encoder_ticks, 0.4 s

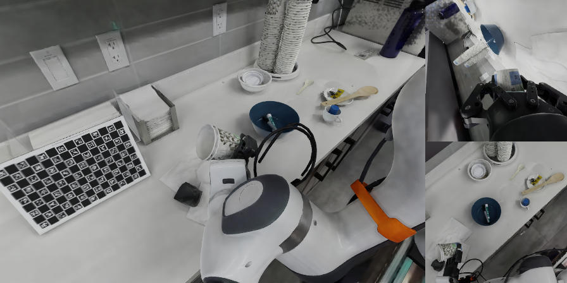R joints 45 31 12 -108 -76 89 84, 519 318 140, 67 -70 -26, 24 53 -81, 69. Camera 268 600 567, 52 -42 -74, -63 -78 0
2565,2396,2182,822,1188,3062,2999,69

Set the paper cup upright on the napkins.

2505,2296,2182,707,1188,3228,3220,69
